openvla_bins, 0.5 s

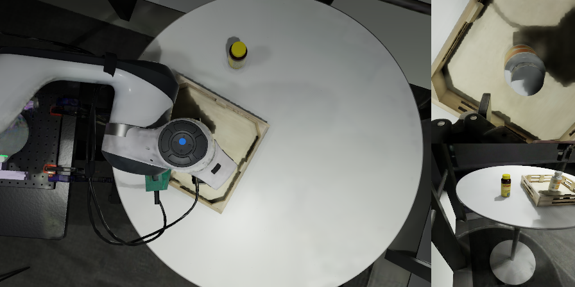R -42 22 830, 0 7 100, -9 -99 7, 88. Camera 996, 0 -7 -100

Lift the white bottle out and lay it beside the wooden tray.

128 129 138 128 128 128 254
